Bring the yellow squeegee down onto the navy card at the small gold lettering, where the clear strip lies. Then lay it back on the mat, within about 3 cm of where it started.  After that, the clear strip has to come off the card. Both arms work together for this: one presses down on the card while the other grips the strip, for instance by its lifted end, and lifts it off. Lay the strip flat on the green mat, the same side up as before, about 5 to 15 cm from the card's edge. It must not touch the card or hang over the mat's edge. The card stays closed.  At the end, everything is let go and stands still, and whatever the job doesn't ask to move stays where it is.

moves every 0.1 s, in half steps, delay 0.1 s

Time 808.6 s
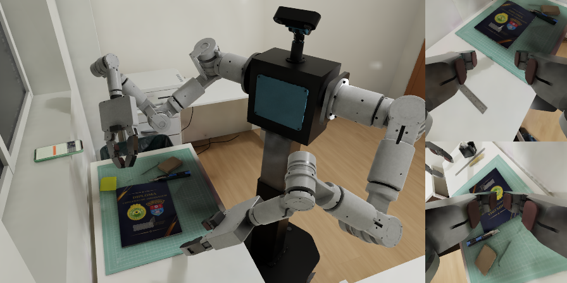C535 R412703498515576437408534520023e433689577 L486712418444574537557502582102e615673392 E500546

R505500490501500501495
R500500500500500500495
R499500501500500500496
R500500500
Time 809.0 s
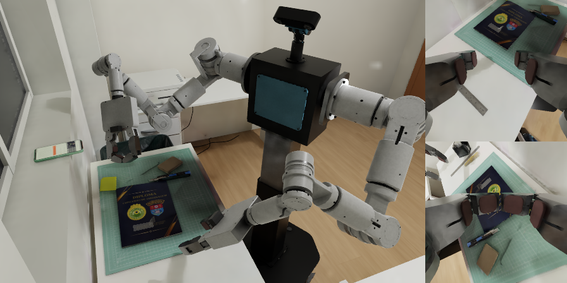C535 R411704500512578439410534526003e434689577 L485712419444574538558502582102e614673392 E500546

hold
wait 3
R500498500500500500509
hold
hold
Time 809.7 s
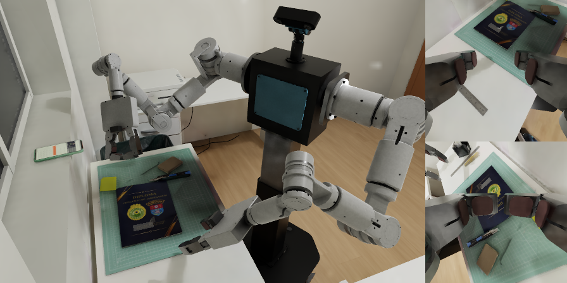C535 R411705500512578439410534526000e434689577 L485712419444574538558502582102e614673392 E500546

R500500500500500500509
hold
R500498500500500500496
hold
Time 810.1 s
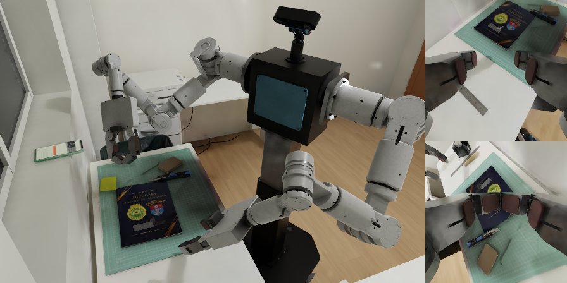C535 R411705500512578439410534526002e434689577 L485712419444574538558502582102e614673392 E500546

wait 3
R500500500500500500509
hold
hold
R500500500500500500509
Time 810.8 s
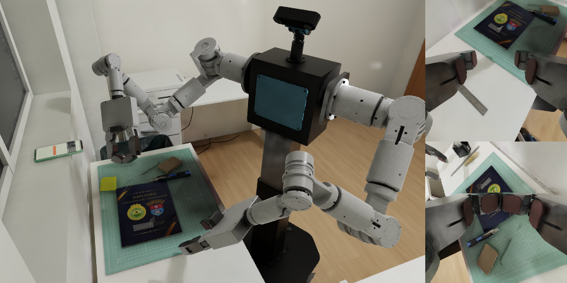C535 R411705500512578439410534526002e434689577 L485712419444574538558502582102e614673392 E500546

hold
R500498500500500500496
hold
hold
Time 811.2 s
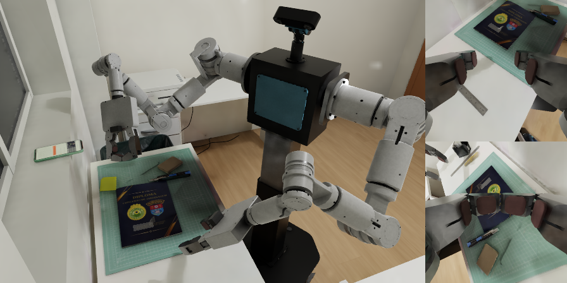C535 R411705500512578439410534526000e434689577 L485712419444574538558502582102e614673392 E500546

hold
hold
R500500500500500500509
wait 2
R500500500500500500509
hold
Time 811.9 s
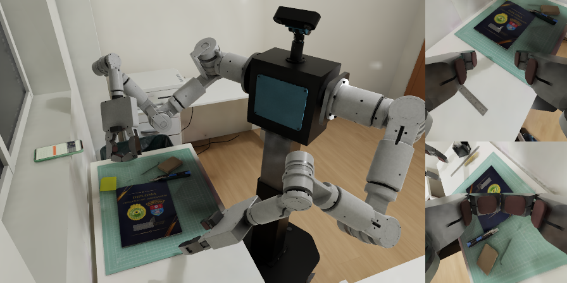C535 R411705500512578439410534526000e434689577 L485712419444574538558502582102e614673392 E500546

R500500500500500500496
hold
hold
hold
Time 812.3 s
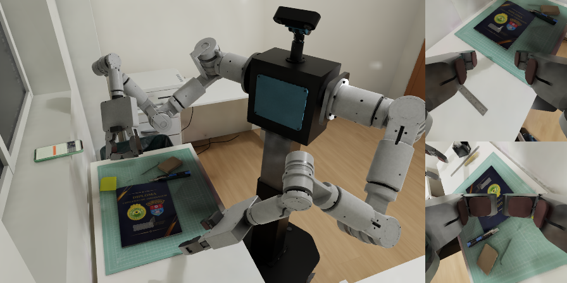C535 R411705500512578439410534526000e434689577 L485712419444574538558502582102e614673392 E500546

hold
R500498500500500500509
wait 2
R500500500500500500509
hold
R500500500500500500496
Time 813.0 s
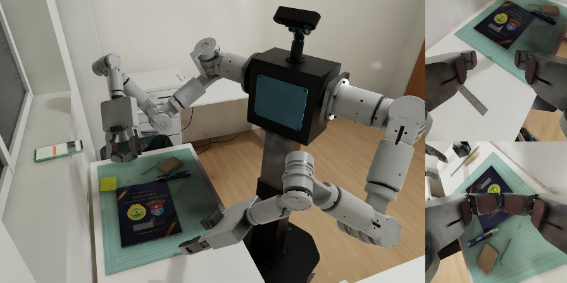C535 R411705500512578439410534526003e434689577 L485712419444574538558502582102e614673392 E500546

hold
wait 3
R500498500500500500509
hold
hold
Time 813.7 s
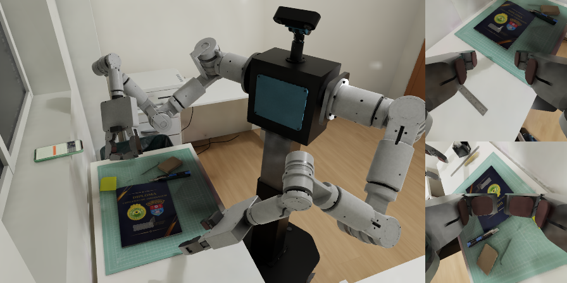C535 R411705500512578439410534526002e434689577 L485712419444574538558502582102e614673392 E500546

R500500500500500500509
hold
R500500500500500500496
hold
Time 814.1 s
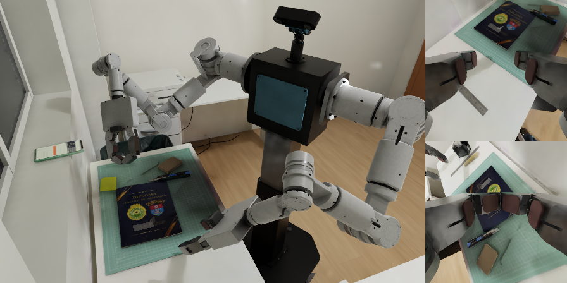C535 R411705500512578439410534526004e434689577 L485712419444574538558502582102e614673392 E500546

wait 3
R500498500500500500509
hold
hold
R500500500500500500509
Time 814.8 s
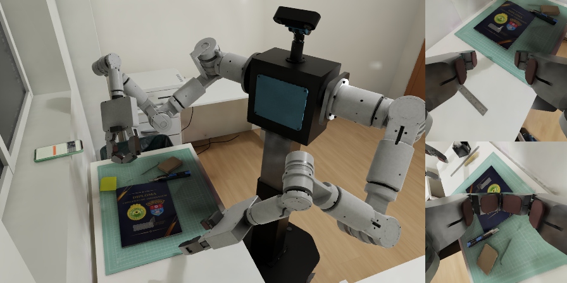C535 R411705500512578439410534526002e434689577 L485712419444574538558502582102e614673392 E500546

hold
R500500500500500500496
R500498500
hold
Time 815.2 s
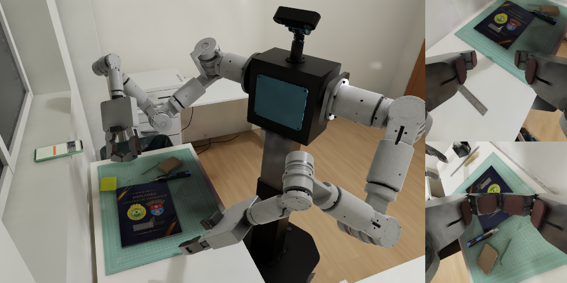C535 R411705500512578439410534526000e434689577 L485712419444574538558502582102e614673392 E500546

hold
hold
R500500500500500500509
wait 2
R500500500500500500509
hold
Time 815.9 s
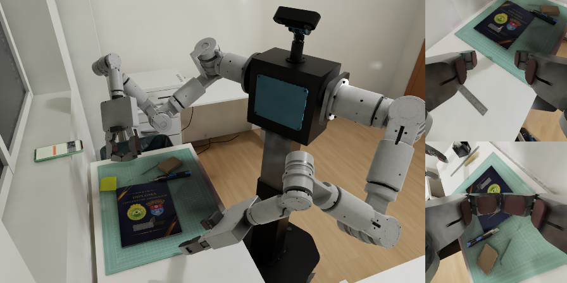C535 R411705500512578439410534526001e434689577 L485712419444574538558502582102e614673392 E500546

R500498500500500500496
hold
hold
hold
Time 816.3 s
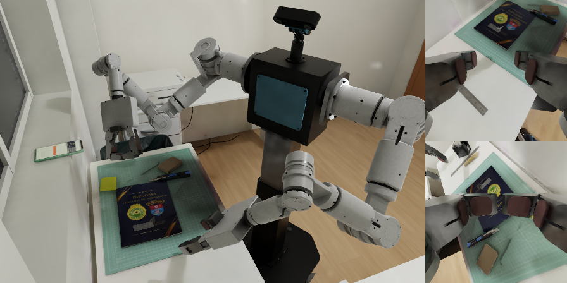C535 R411705500512578439410534526000e434689577 L485712419444574538558502582102e614673392 E500546

hold
R500500500500500500509
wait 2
R500500500500500500509
hold
R500498500500500500496
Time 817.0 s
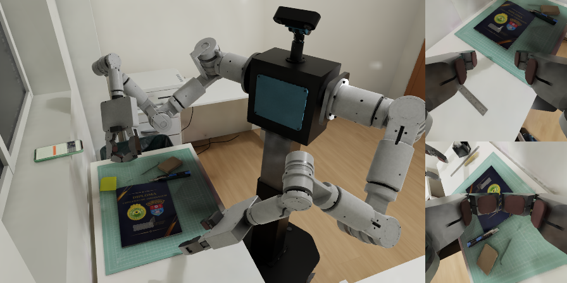C535 R411705500512578439410534526003e434689577 L485712419444574538558502582102e614673392 E500546

hold
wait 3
R500500500500500500509
hold
hold
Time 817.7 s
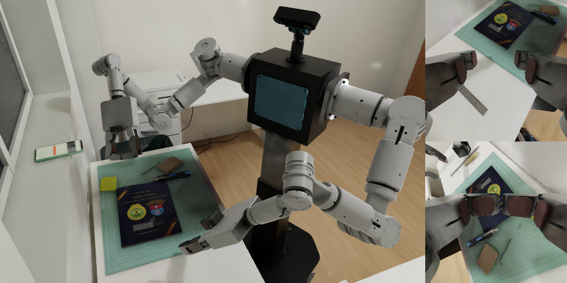C535 R411705500512578439410534526002e434689577 L485712419444574538558502582102e614673392 E500546

R501500501500500500509
R500500500
R500498500500500500496
hold
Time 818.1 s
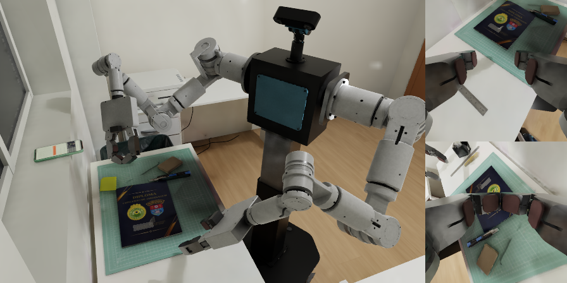C535 R411704500511578439410534526002e434689577 L485712419444574538558502582102e614673392 E500546

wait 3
R500500500500500500509
hold
hold
R500500500500500500509
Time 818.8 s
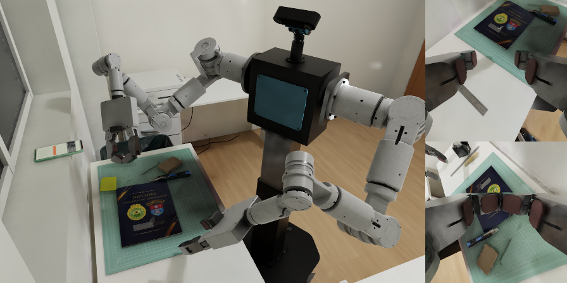C535 R411704500511578439410534526002e434689577 L485712419444574538558502582102e614673392 E500546

hold
R500500500501500499496
hold
hold
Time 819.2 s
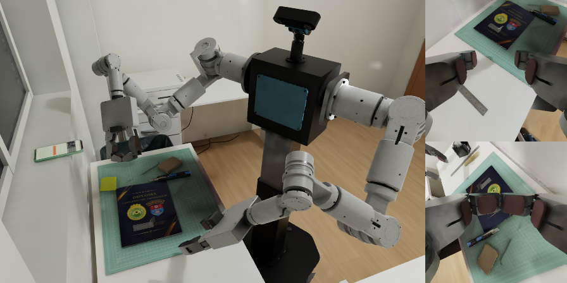C535 R411705500512578439410534526000e434689578 L485712419444574538558502582102e614673392 E500546

hold
R497500503497500503540
R491500505493498504540
R491502508494498502540
R493502507494500502540
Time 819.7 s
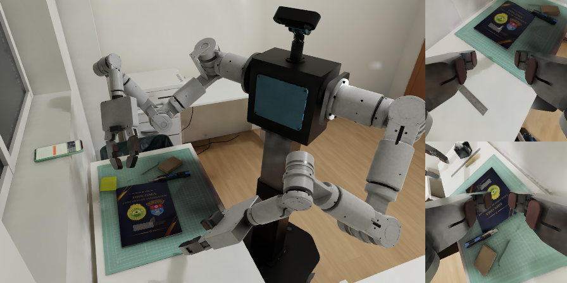C535 R410704500511577437409533524043e434690578 L486712418444574538558502582102e614673392 E500546

R496502501496500501540
R497502503497500500525
R496502504496500501509
R494502505
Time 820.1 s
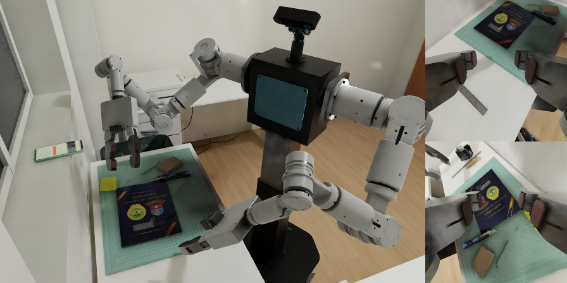C535 R409705501510575434408533523101e435692581 L485712419444574538558502582102e614673392 E500546

R496502504497500503500e502506520
R496500504e503508521
R497504505497498500500
R496502501
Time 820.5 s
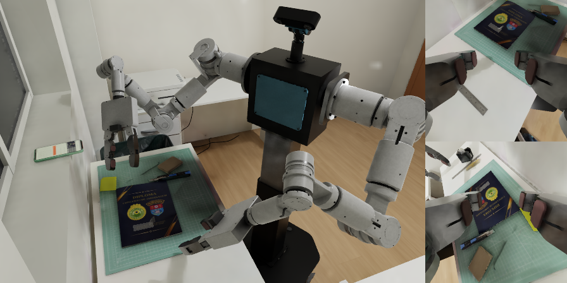C535 R408705502509573432408532522101e436694584 L486712418444574538558502582102e614673392 E500546

R497502503499500501500
R497500503
R497500503497500500500
R497500503496500501500
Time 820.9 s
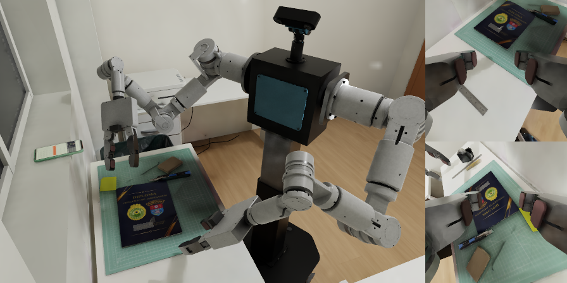C535 R407705502509572431407531521101e437695586 L485712419444574538558502582102e614673392 E500546

R497502503
R497502503499500501500
R496500501496498501500
R496500504
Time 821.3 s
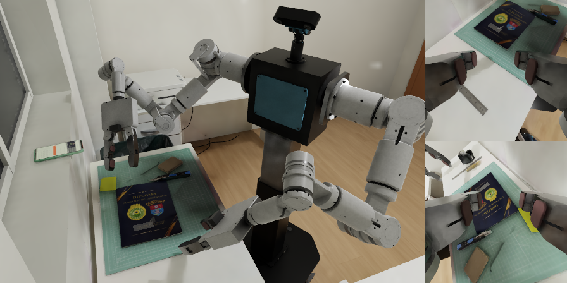C535 R406705503508570429407531520101e438697587 L485712418444574538558502582102e614673392 E500546

R496502504499500501500
hold
hold
hold
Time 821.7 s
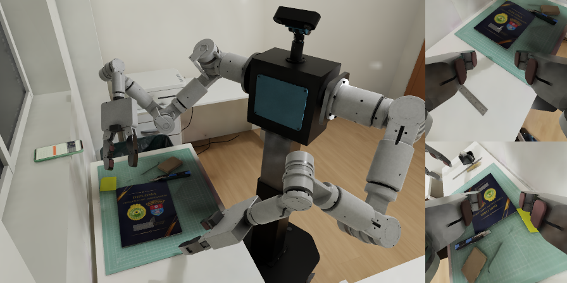C535 R406706503508569428407530519101e439697588 L485712419444574538558502582102e614673392 E500546

hold
R501500499499498499500e501502501
R507504496497494500500e505506506
R516510494494488502500e510510515
R523516490490480501500e514514522
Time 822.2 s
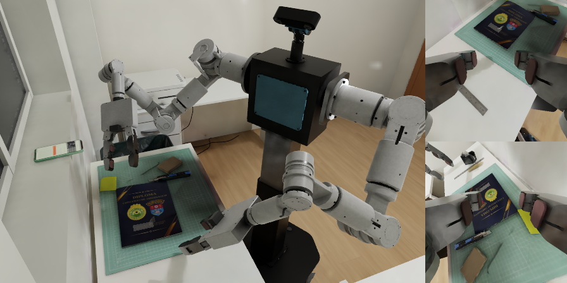C535 R406706503509568428406530517101e439698589 L485712419444574538558502582102e614673392 E500546

R526520490487476501500e514516528
R529520490483476502500e519518534
R529520490479476500500e523520538
R525520492475476498500e524520543
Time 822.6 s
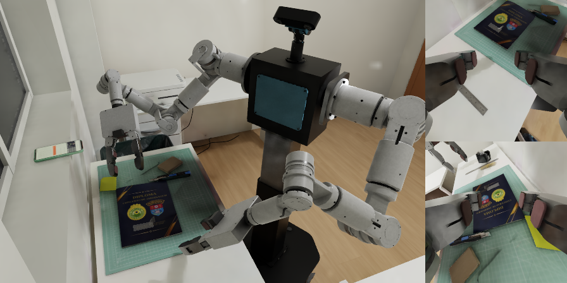C535 R413709500523559423404528494101e443702595 L486712418444574538558502582102e614673392 E500546

R519516494470480500500e526520547
R508514501469486501500e528518550
R497512505469492501500e528516550
R482512510466498501500e528514550
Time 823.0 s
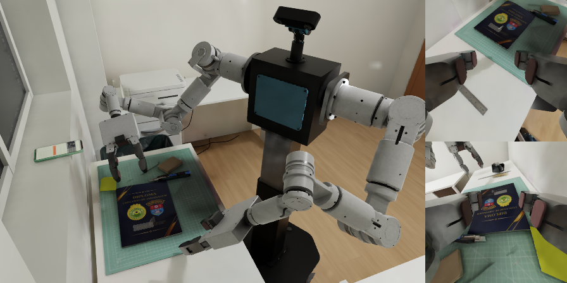C535 R415712498533541415406522474101e448706605 L486712418444574538557502582102e614673392 E500546

R469518517467502502500e530512551
R456522523470508502500e527508551
R444528531476514503500e528506550
R438536536480520504500e528506547
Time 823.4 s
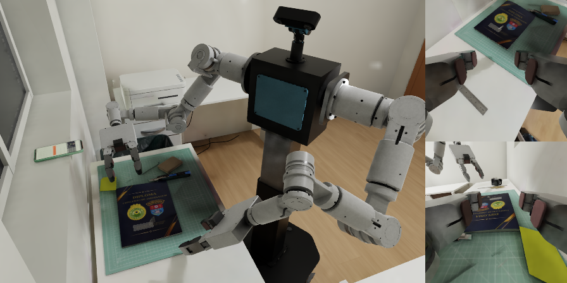C535 R409715501531522407405513472101e453708614 L486712418444574538557502582102e614673392 E500546

R435536541483522505500e527504543
R436540543487520503500e519500537
R442542543490518504500e515498532
R452538540494516502500e515498526
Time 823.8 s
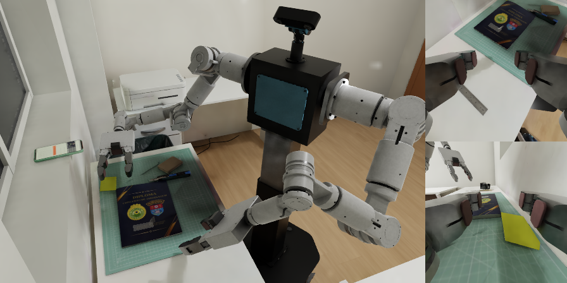C535 R394723510514509401401505486101e459709624 L486712418444574538558502582102e614673392 E500546

R464528532497514503500e514500519
R479516519499508501500e509500510
R494506508e503500503
hold
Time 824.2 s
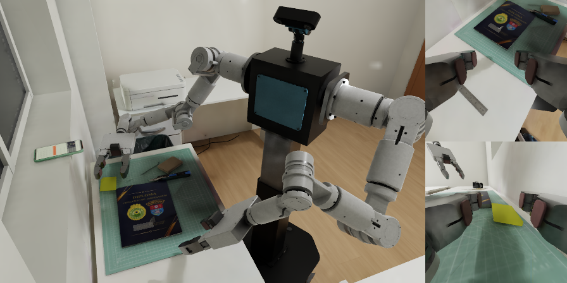C535 R387728516506507400400503494101e461709628 L485712419445574538558502582102e614673392 E500546

hold
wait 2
R493512498e488496495
R486532494500496500500e465486485
R488532492e458482483
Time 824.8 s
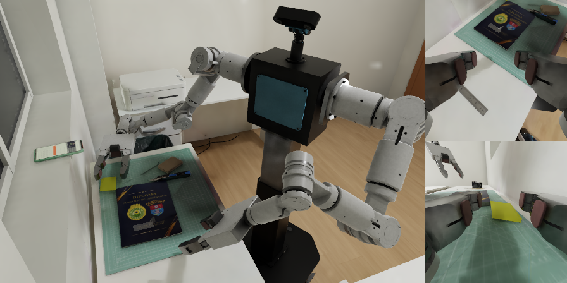C535 R386731516506507400400504494101e460708627 L485712419445574538558502582102e614673392 E500546

R490512495e481490493
hold
hold
hold
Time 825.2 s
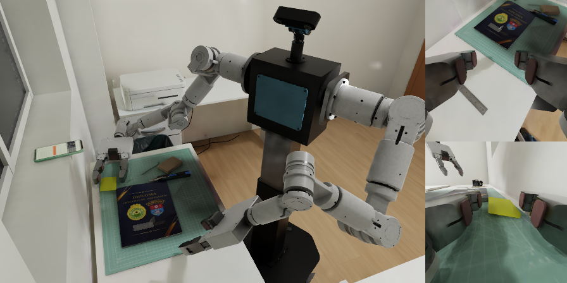C535 R385734514508507401400504493101e455707625 L486712418444574537557502582102e614673392 E500546

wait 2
R499500501
R499504499
R499504499
R497504500
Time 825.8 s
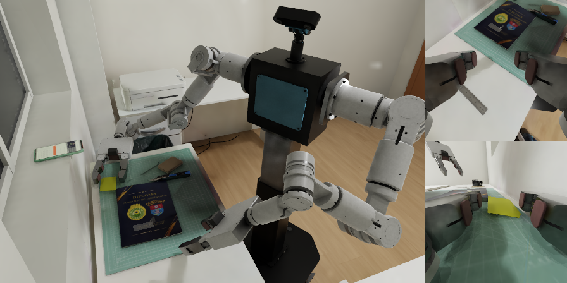C535 R385734514507507401400504493101e455706625 L486712418444574537557502582102e614673392 E500546

R497504500
hold
R500502500
R500504500
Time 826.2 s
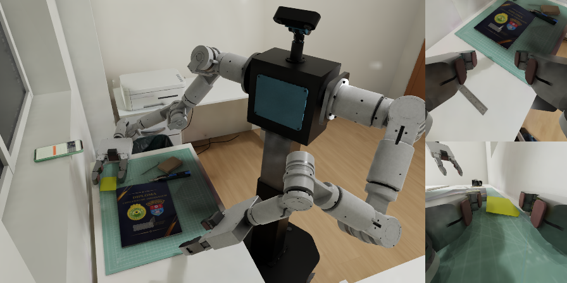C535 R384735514507507400400504493101e454706625 L486712418444574537557502582102e614673392 E500546

R500504500
R500504500
R500504500
R500504500
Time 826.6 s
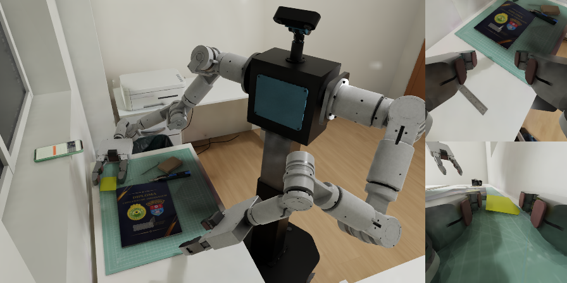C535 R384736514507507400400504493101e454706625 L486712418444574537557502582102e614673392 E500546

hold
hold
hold
hold
R500500500500498503495
